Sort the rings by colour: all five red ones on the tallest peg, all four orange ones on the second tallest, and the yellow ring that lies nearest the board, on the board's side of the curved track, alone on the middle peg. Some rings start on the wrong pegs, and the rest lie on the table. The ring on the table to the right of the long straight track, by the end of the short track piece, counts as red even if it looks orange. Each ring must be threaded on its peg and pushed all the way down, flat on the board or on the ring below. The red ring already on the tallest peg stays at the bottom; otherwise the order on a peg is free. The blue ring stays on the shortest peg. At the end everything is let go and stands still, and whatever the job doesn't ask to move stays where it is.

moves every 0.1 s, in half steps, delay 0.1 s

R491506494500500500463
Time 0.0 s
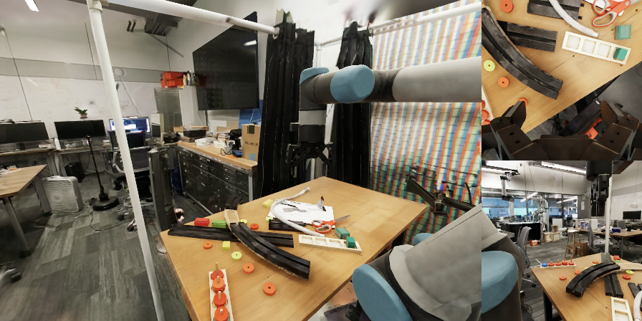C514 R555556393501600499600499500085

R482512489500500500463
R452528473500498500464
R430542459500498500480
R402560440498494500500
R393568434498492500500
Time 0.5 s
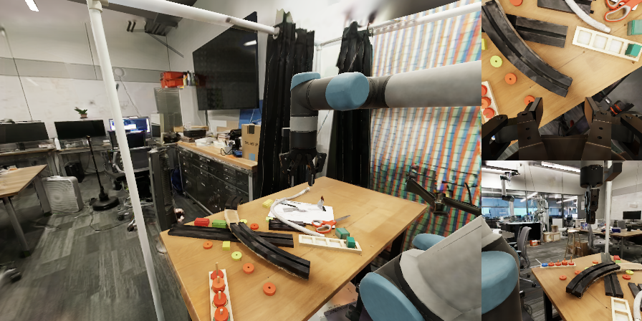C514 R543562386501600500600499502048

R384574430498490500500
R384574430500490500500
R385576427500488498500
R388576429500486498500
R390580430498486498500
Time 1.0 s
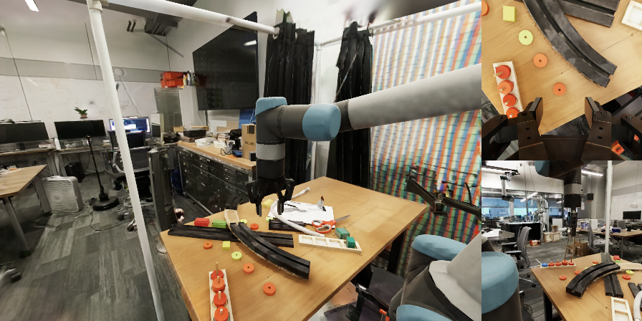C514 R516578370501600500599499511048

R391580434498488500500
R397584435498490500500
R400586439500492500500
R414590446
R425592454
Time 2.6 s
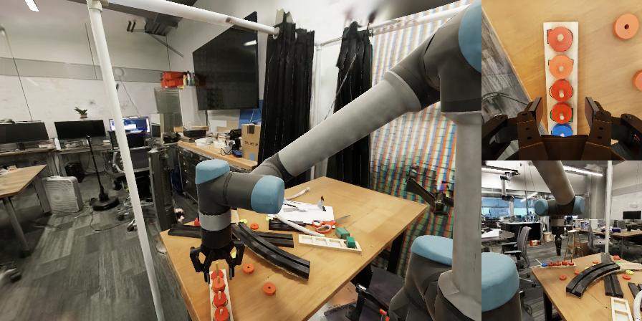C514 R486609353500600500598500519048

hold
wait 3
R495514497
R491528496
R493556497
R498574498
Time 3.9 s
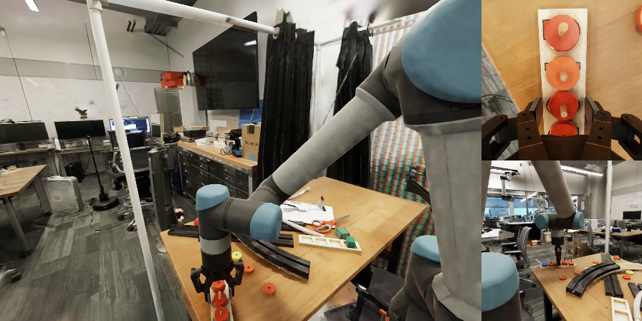C514 R485624352500600500598500519048

R500504500
hold
hold
R500500500500498500481
R500500500500498500481
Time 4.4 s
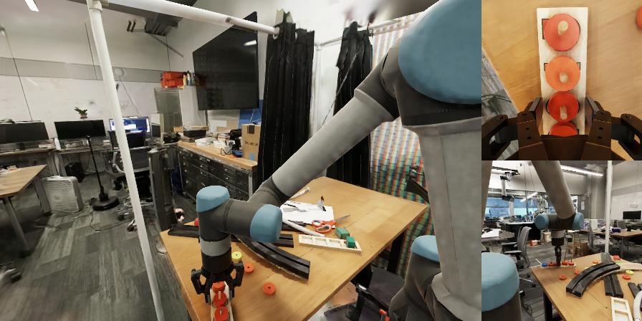C514 R485625352500600500598500519047

R500498500500500500473
R500498500500500500487
R498490500500500500487
R498482500500500500487
R498454500
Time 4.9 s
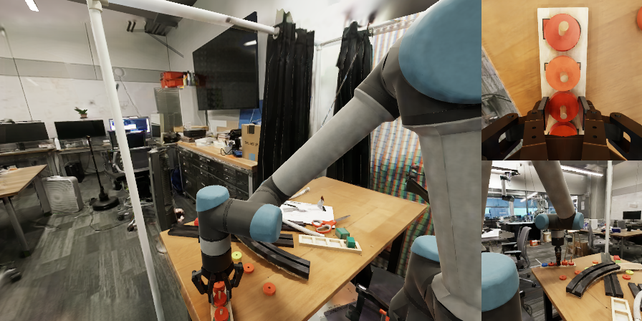C514 R485624352501600500598499519032

R498432500
R491420528
R488426553
R484454585
R482478593
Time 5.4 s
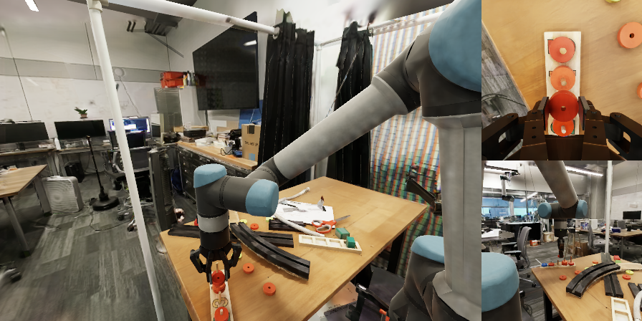C514 R484610360501600499598499519032

R485496578
R490500553
R495502527
R495504517
R498502509
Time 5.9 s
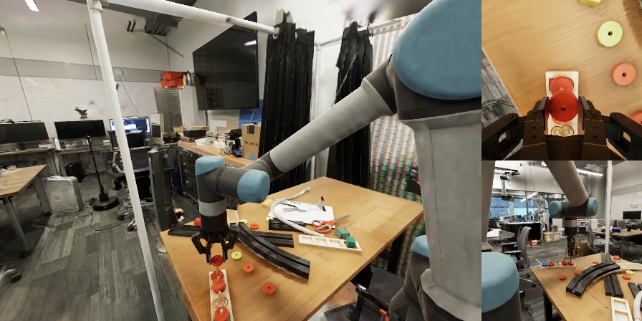C514 R482611371501600500598499519032

R499500504
R498498502
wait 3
R498500502
R500504502
R500508502
R500510500
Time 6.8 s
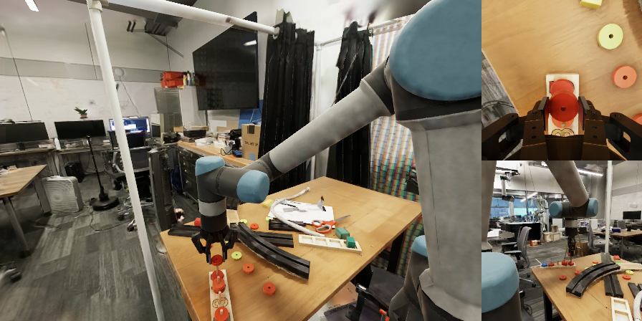C514 R481611372500600500598500519032

R500512500
R502512500
R502510500
R502506498
R502504498
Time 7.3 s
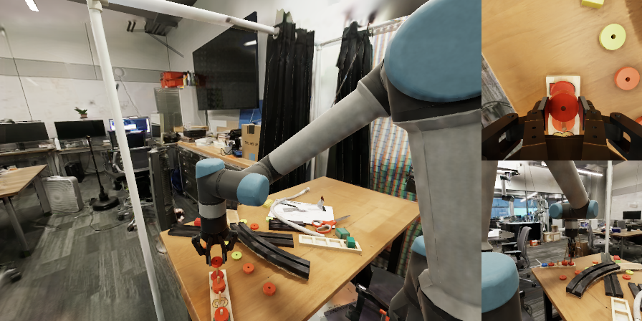C514 R481613372500600500598500519032

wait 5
R500510500
R500518500
R500534500
R500542500
R500540500
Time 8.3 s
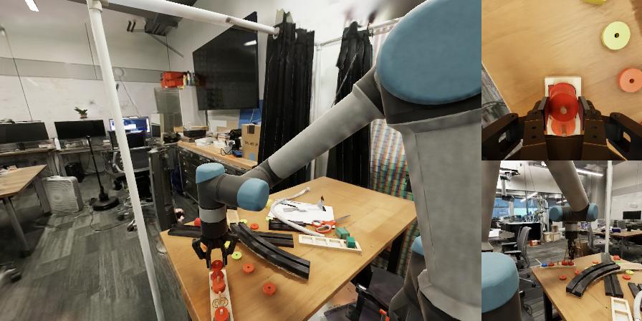C514 R481619372500600500598500519032

R500528500
R500516500
R500510500
R500504500500500500515
R502502500500500500515
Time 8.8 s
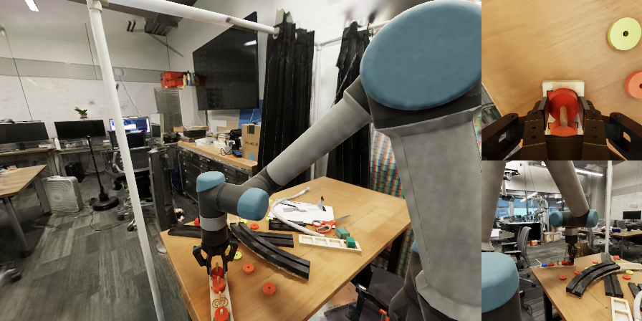C514 R481623372500600500598500519032

R502492500500500500515
R502484498500500500507
R505476473
R508474449
R509490443
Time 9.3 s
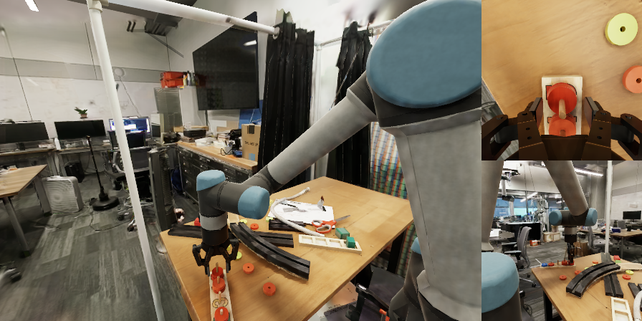C514 R482620368501600500598499519047

R507510456
R503518477
R500514490
R500506498
R500504498
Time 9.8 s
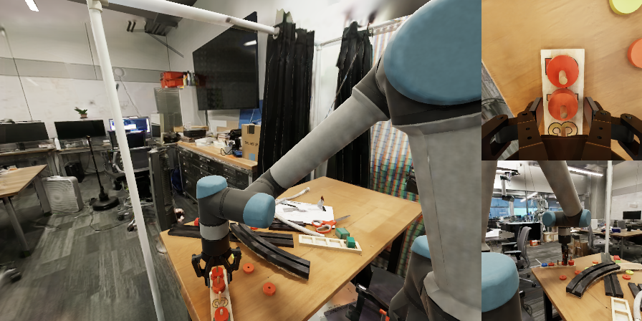C514 R483622362500600500598500519047

hold
hold
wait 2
R500498500500500500481
R500498500500500500481
R500498500500500500473
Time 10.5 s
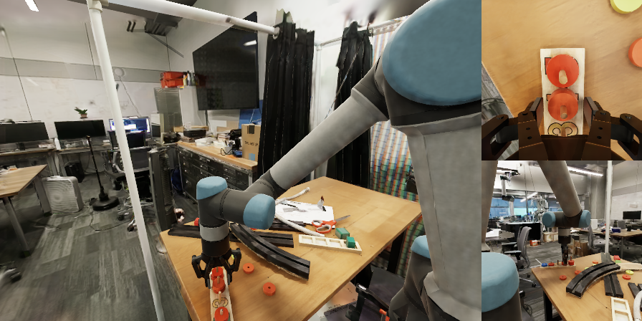C514 R483623362501600500598500519040

R498496500500500500487
R498492500500500500487
R496488501500500500487
R498480500
R498470500
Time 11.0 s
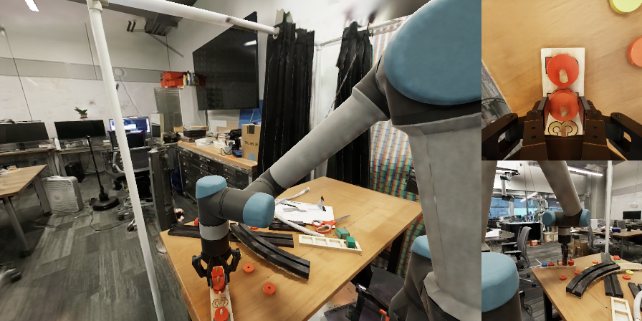C514 R483622362501600499598499519033

R498452500
R496438503
R506454468
R516478436
R514508436
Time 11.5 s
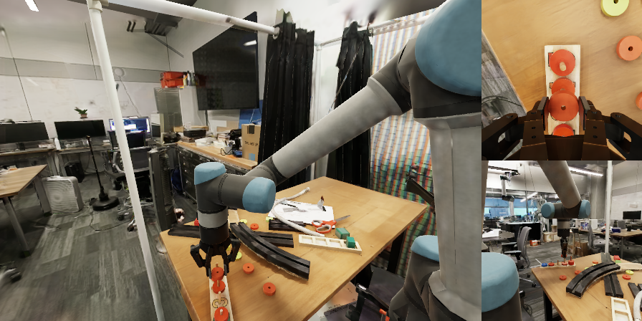C514 R484613358501600499598499519033

R507520464
R502522489
R503518495
R502510500
R502506500
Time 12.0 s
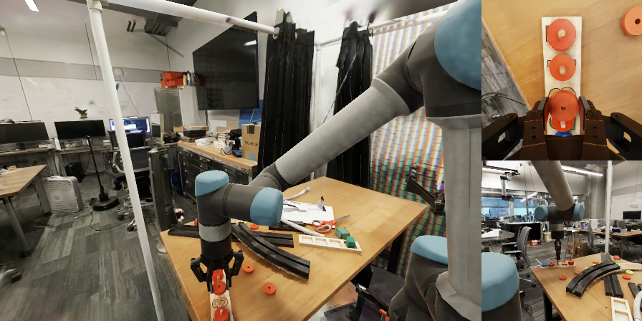C514 R485616352500600500598500519033

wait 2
R500506500
R500510500
R500512500
R500512500
R500512500
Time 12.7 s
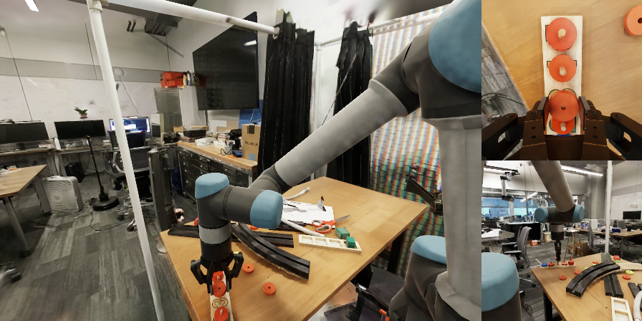C514 R485617352500600500598500519033

R502514500
R502510500
R502506500
hold
hold
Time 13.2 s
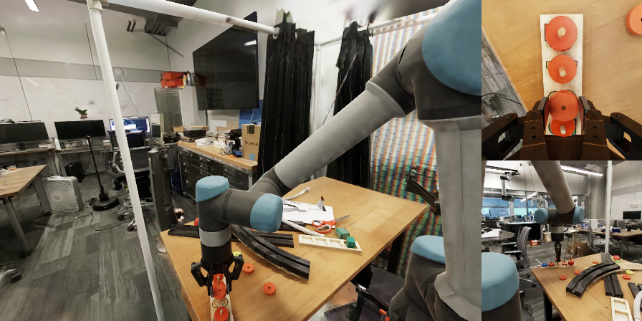C514 R485619352500600500598500519033

R500508500
R498514500
R500524500
R500528500
R502526500
R500518500
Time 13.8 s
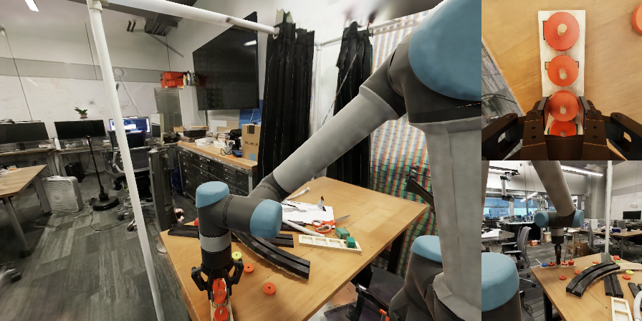C514 R485623352501600500598500519033

R500512500
R500508500
R502506500500500500515
R502504500500500500515
R500494500500500500515
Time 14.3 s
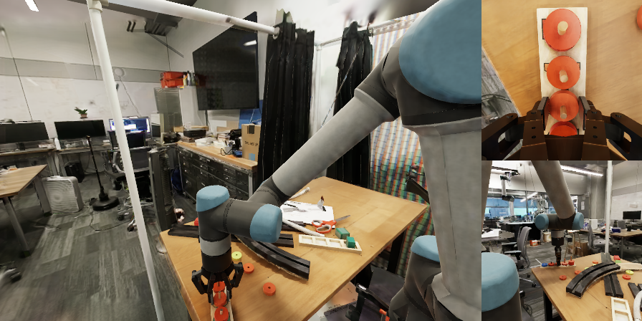C514 R485625352500600500598500519037

R500484500500500500506
R495476527
R488474553
R485492558
R489512545
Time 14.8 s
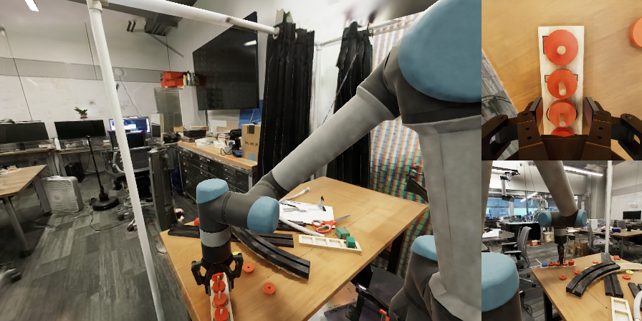C514 R484622359501600500598499519047

R495522524
R496516513
R497506505
R498502502
hold
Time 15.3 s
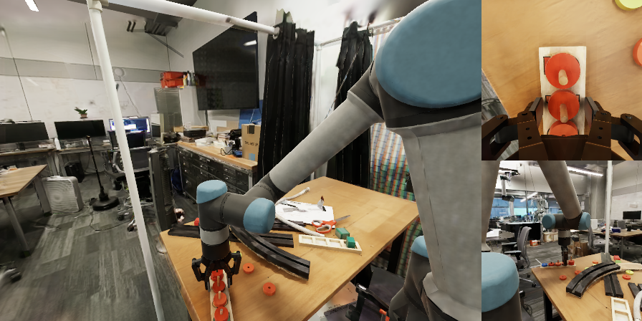C514 R483625362500600500598500519047

hold
hold
R500500502500498500481
R500500502500498500481
R500498500500500500473
R500498500500500500487
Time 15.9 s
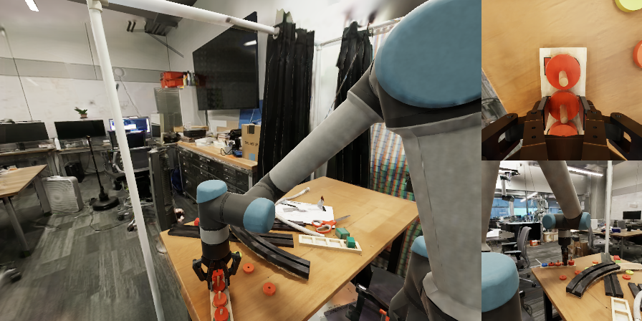C514 R483625362501600500598500520033

R498492500500500500487
R498488500500500500487
R498474500
R498464500
R498442500
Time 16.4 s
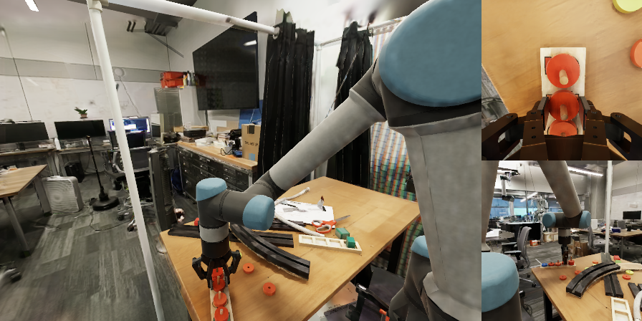C514 R483622362501600499598499520033

R498430500
R495428526
R490436549
R489466557
R493490544
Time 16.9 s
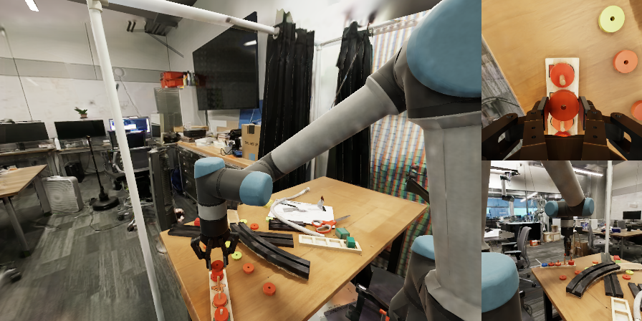C514 R482609368501600499598499520033

R497508525
R496510513
R496506503
hold
hold
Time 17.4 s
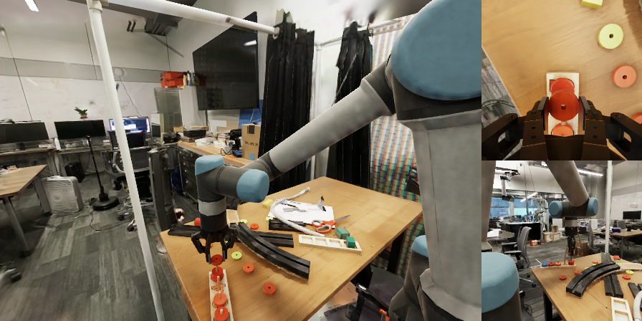C514 R481611372501600500598500520033

hold
R502502500
R502506500
R502508500
R500510500
R500512500
R500512500
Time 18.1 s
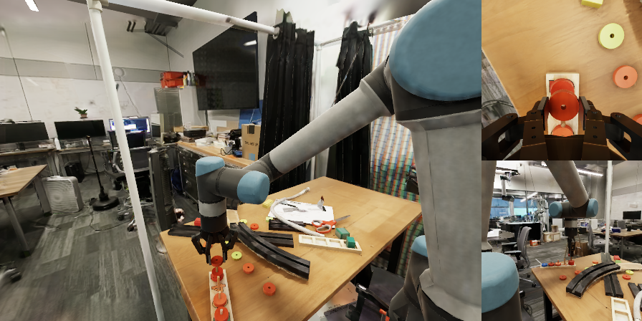C514 R481612372500600500598500520033

R502508500
R502506500
R502504500
hold
hold
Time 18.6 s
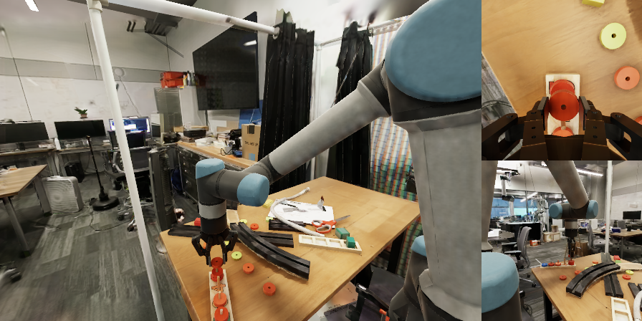C514 R481613372500600500598500520033

hold
R500508500
R498514500
R498524500
R500530500
R502528500
R500520500
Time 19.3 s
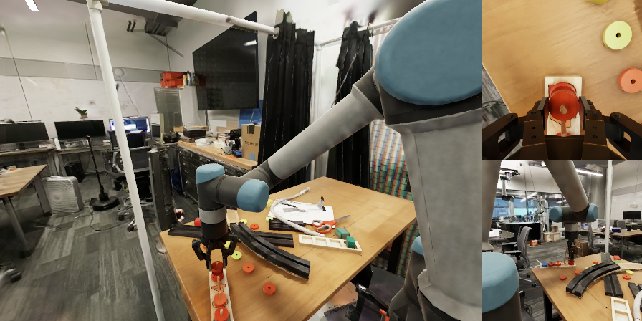C514 R481617372500600500598500520033

R500512500
R500510500
R500506500500500500515
R500502500500500500515
R502494498500500500515
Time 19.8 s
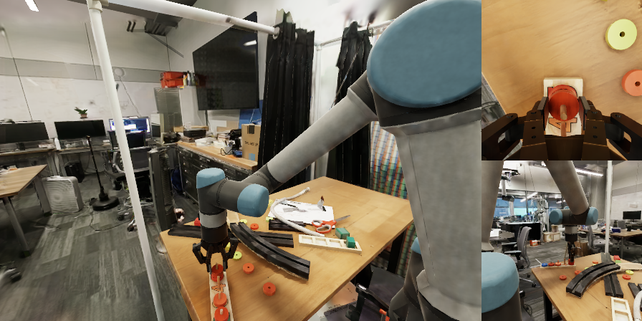C514 R481620372500600500598500520041

R501486496500500500506
R505482466
R510482439
R515496405
R519510392
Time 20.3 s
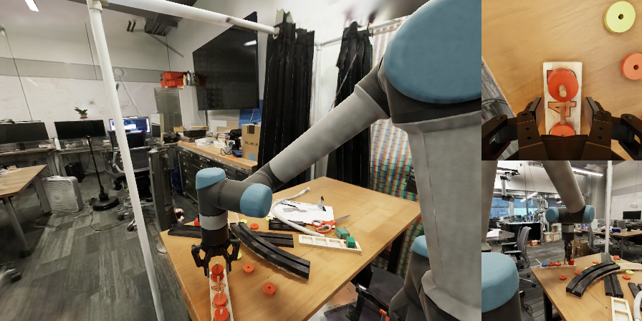C514 R483618362501600500598499520048

R514528420
R506534460
R498530492
R499520496
R500508498
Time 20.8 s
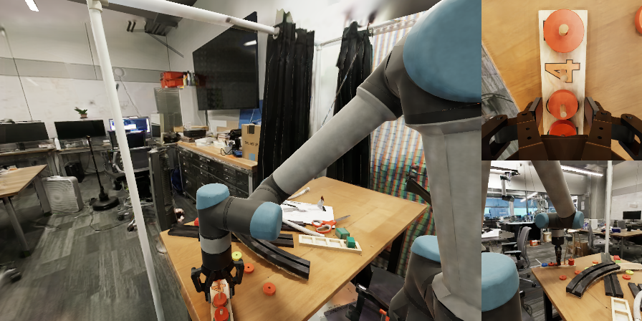C514 R485624352500600500598500520048

hold
hold
hold
R500498498500500500481
R500498500500500500481
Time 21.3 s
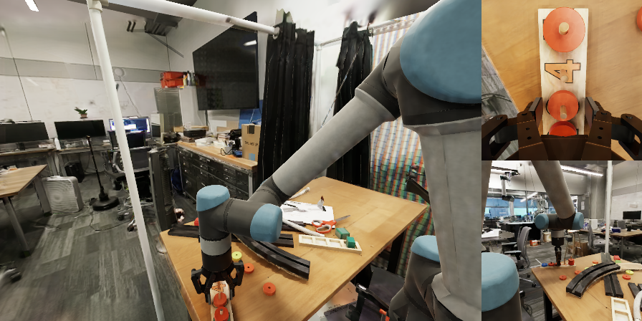C514 R485625352500600500598500520047

R500498500500500500472
R500496500500500500487
R498492500500500500487
R496490501500500500487
R496478501
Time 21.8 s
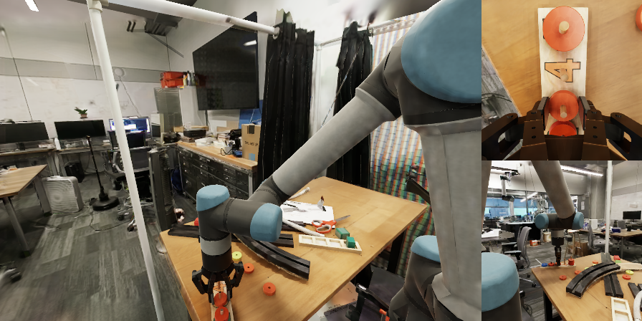C514 R485624352501600500598499520033

R498470500
R498450500
R496438501
R493446528
R491464555
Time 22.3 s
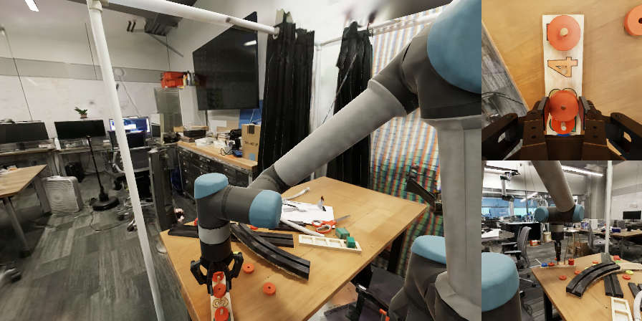C514 R485616352501600499598499520033

R491486559
R492496542
R497504523
R497506515
R497504507
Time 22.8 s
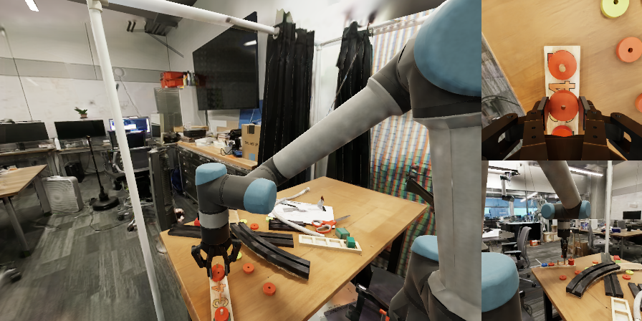C514 R484613361501600500598499520033

R499502504
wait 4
R500504502
R500506502
R500510500
R500510500
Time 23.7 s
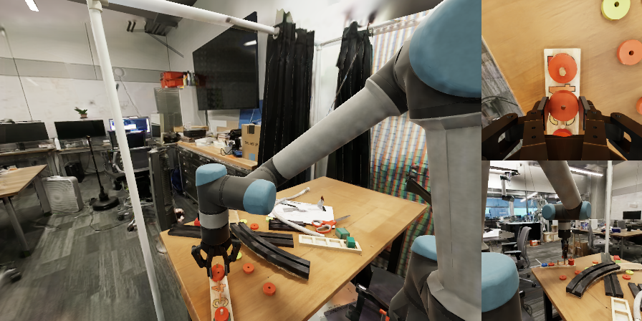C514 R483614362500600500598500520033

R502512500
R502512500
R502510500
R502506500
R502504500
